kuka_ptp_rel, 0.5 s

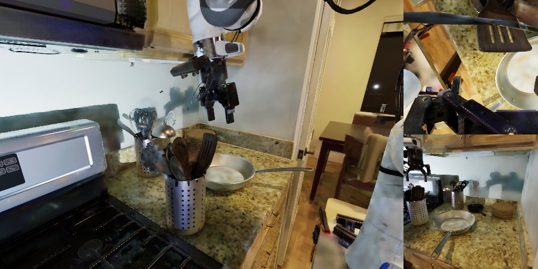R joints -2 -13 14 -123 2 99 122, 425 98 308, -18 -7 -98, 92 -36 -15, 88. Camera 120 567 452, 59 -74 -31, -78 -63 2

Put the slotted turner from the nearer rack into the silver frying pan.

PTP_REL {A1 0.47, A2 0.05, A3 -0.39, A4 0.03, A5 -0.09, A6 0.05, A7 0.08}
GRIP(88.0)
